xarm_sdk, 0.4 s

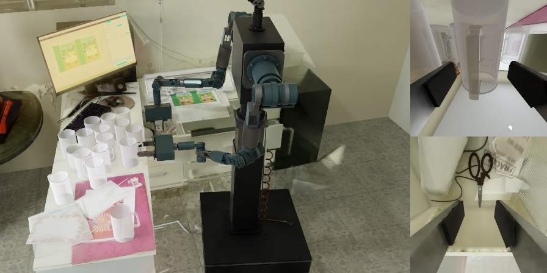R 508 -401 -107, 0 0 -100, -98 -19 0, 40. L 568 55 79, 100 7 0, -7 100 0, 70. Base. Camera 360 1636 1222, -5 -82 -56, -100 6 0
right.set_servo_cartesian([508.2, -401.3, -106.9, -179.8, 0.0, -79.3])
right.set_gripper_position(427)
left.set_servo_cartesian([567.9, 55.2, 78.8, 3.6, 89.9, 7.7])
left.set_gripper_position(742)
base.move(0.0, 0.0, 0.0)

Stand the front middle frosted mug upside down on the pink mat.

right.set_servo_cartesian([507.0, -399.7, -105.8, -179.8, 0.0, -79.3])
right.set_gripper_position(428)
left.set_servo_cartesian([566.2, 56.4, 77.5, 4.2, 90.0, 8.3])
left.set_gripper_position(676)
